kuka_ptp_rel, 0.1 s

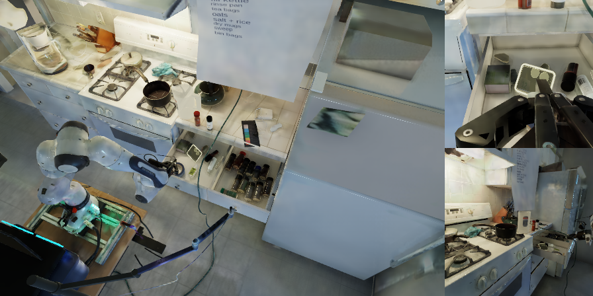R joints -75 19 15 -141 110 123 21, 417 -364 203, 94 1 -35, 0 -100 -3, 0. Camera -294 -975 1638, 52 22 -82, 39 -92 0

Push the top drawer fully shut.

PTP_REL {A1 -0.57, A2 -0.81, A3 -0.95, A4 -1.37, A5 -1.57, A6 -0.40, A7 -0.09}
GRIP(0.0)
